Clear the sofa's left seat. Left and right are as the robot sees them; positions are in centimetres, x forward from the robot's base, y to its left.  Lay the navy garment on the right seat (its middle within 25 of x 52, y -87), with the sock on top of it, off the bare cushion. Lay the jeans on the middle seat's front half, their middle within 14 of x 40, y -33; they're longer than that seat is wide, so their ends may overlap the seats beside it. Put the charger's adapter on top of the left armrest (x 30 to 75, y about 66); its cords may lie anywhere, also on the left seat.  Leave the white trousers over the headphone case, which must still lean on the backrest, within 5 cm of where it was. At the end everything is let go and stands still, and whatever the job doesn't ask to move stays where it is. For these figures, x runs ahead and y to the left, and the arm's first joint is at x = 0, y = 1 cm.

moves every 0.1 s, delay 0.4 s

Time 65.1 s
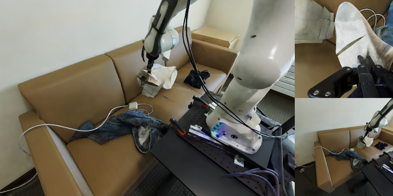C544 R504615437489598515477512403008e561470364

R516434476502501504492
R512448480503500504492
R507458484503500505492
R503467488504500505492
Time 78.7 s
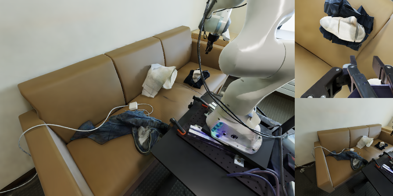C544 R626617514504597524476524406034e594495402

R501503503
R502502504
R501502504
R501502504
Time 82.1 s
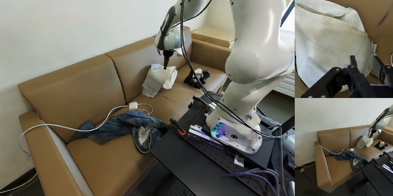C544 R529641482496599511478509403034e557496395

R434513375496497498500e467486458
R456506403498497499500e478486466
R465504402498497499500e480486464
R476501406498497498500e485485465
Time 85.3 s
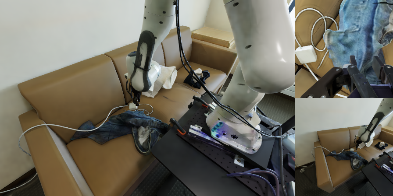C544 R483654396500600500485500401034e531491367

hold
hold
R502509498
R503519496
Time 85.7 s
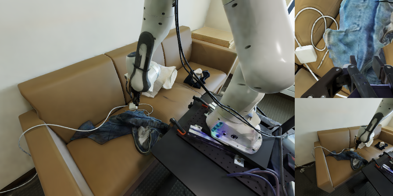C544 R483655396500600500485500401034e530493368

R505533493500501500500
R506544491
R505546492500502499500
R504549492
R502549493
R501543494
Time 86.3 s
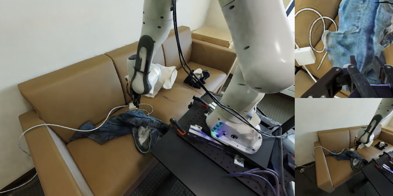C544 R484661395500600500484500401034e528497369

R500539496501501500500
R500536498
R499530501
R498526502
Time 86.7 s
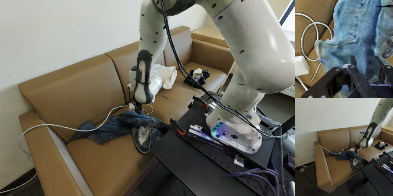C544 R486675392500600499483499401034e522508372

R498516502
R498509502
R498505502501500500466
R498505502501500500466
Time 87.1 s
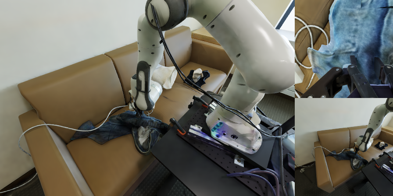C544 R486685391500600499482499402034e519516373

R499505502501500500466
R500505502501500499480
R500505500501500499486
R500505498500500499490
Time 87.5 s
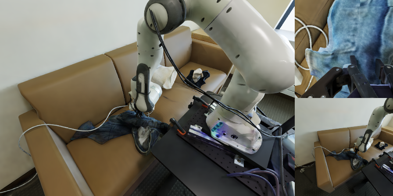C544 R486686391500600499482499402020e518518373

R500505498500500499490
R500505498500500499490
R500505498
R500505498
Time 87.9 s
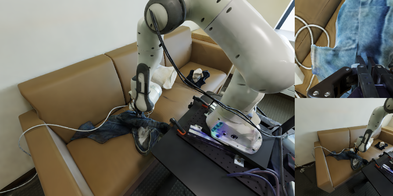C544 R486686392500600500482500402010e519518373

R500505498
R500505498
R500496498
R500486498
R500476498
R500466498
R501454498
R504443499
R510431500
R515423501
R521417502
R524433500
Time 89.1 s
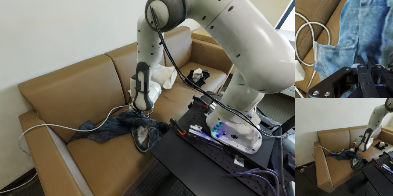C544 R484681392499600500483500402010e520513372

R527431502
R529429503
R529423504
R529417505
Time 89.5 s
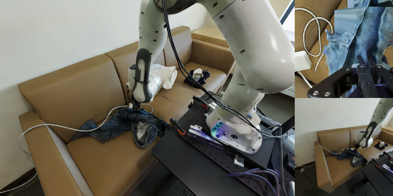C544 R483665394499600501482500402010e525501370

R525432502
R526430501500497499491
R526429500499497499491
R526424501499497499491
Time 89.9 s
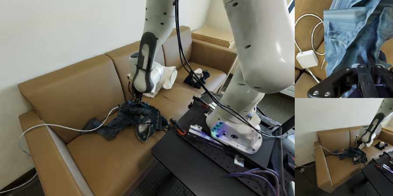C544 R487650396500600500480500402009e534488367

R525425502499497500491
R524428501500497500491
R521445497500497501491
R517462495500497501491
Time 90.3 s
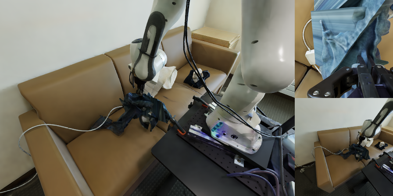C544 R491633399501600500479500402009e546476361

R514476494499497501491
R512483495499497500491
R510485496499497500491
R509484496499497500491
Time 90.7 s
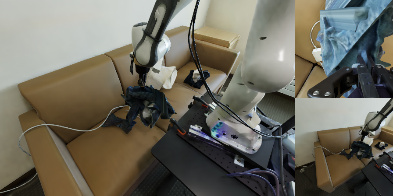C544 R493622400500600501479501402009e554470357

R507483497
R504483498
R501485499
R499489500
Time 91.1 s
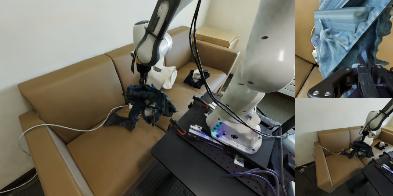C544 R495622399502600500481500402009e557468355

R498495500
R498500501
R498504502
R498505502
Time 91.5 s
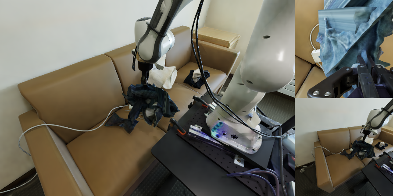C544 R497617398501600500482500402009e560467354

R498505502
R498505502
R498505502
R498504502
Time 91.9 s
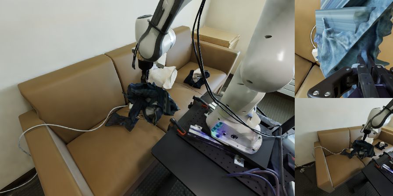C544 R497616398500600500482500402009e561466353

R498504502
R497503502
R496501503
R496500503
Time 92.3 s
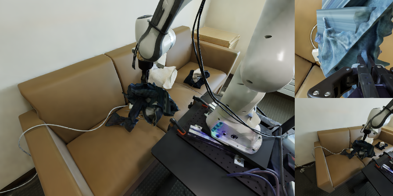C544 R497617398501600500482500402009e561466353

R497500503
R498500501
hold
hold
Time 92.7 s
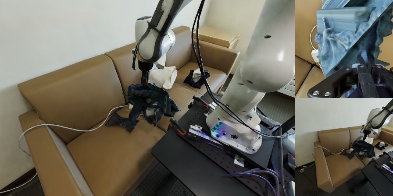C544 R496617398501600499482500402009e560466353

hold
hold
R511500507500496500491
R520500515500492500491
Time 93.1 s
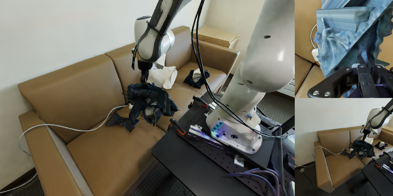C544 R496617399501600500482500402009e560467354

R532500524500488500491
R540500528500486500491
R544499529500484500491
R533498518500488501491
R532496517501488501491
R533495516501487501491
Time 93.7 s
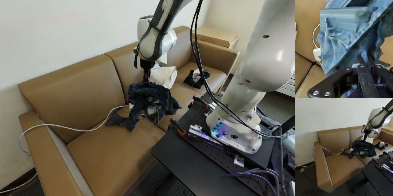C544 R503618406501600500494500400009e561467356

R537494519500485500491
R532494515500488500491
R534493516500488500491
R535494517500486501491
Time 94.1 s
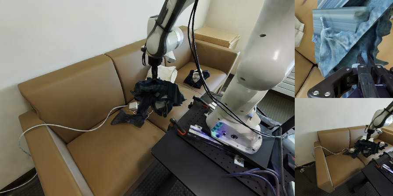C544 R511619413500600500506500400009e564467358

R538494520500485501491
R532494515500488501491
R533497517501489500491
R532499518501488500491
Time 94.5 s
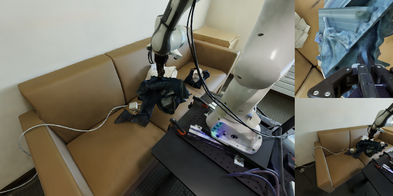C544 R521619421501600500519500402009e566467360

R535502521500487500491
R529503517500490500491
R529507519500491500491
R529511523500491500491
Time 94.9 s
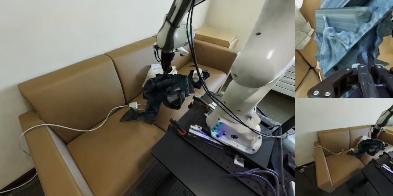C544 R532619429500600500533500406009e569467362

R531514527500490500491
R525513523499492500491
R525516525499493500491
R525519526500494500491
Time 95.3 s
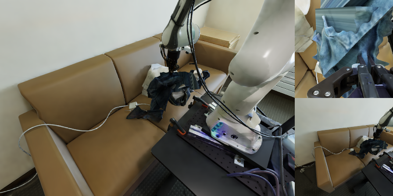C544 R540620434500600501541501409009e570467365

R526522528500494500491
R520518522500495500491
R520522522499496500491
R519525521499496500491
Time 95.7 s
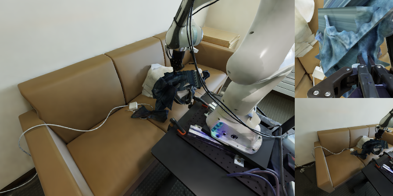C544 R549624441500600500547501412009e571470371

R521530523499496500491
R517526518499497500491
R517530518
R517532519
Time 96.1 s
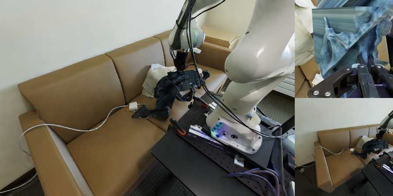C544 R557629449500600501551501414009e571474379

R518535521
R513530517
R514532518
R516532520
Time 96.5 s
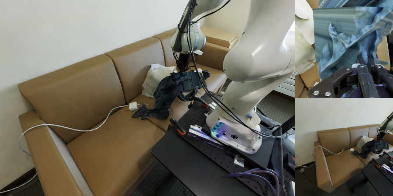C544 R565637457500600502552501415009e573481388

R518533523
R515527519
R516529520
R517531522
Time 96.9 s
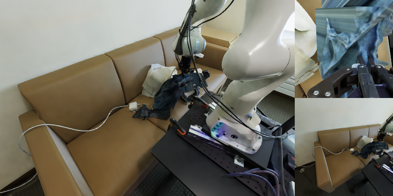C544 R570644462501600501552501415009e575487394

R519534524
R514527518
R514532517
R513536516
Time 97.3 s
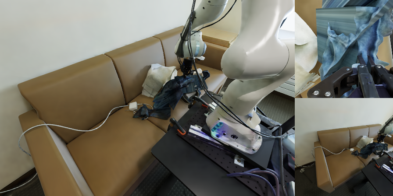C544 R577652469500600501552501415009e578495402

R510531513
R509534511
R508535510
R504527506
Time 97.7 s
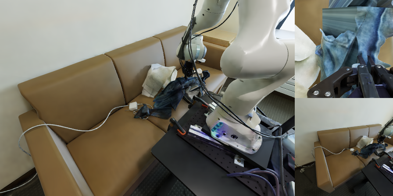C544 R581659474500600501552501414009e580502406

R501520503
R499513500499498500526
R498508499499498500526
R498507498499498500526
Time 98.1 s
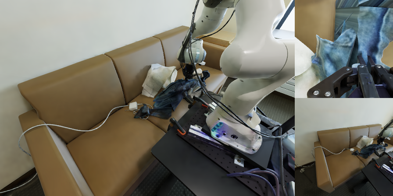C544 R585667478500600501551501414009e582509410

R498507496499498500517
R499508494
R500508494
R501505496
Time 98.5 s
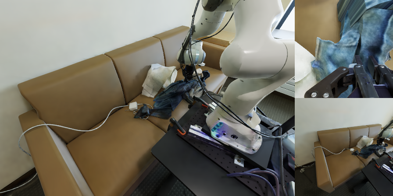C544 R585668479500600502551501414031e582512411

R501502499
hold
R499498501
R499498500
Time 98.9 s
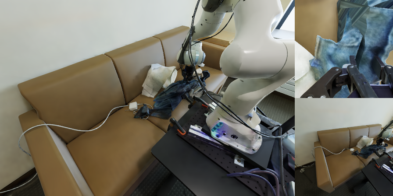C544 R584671478500600500553500415035e583512411

hold
R500487499
R500475499
R500454498
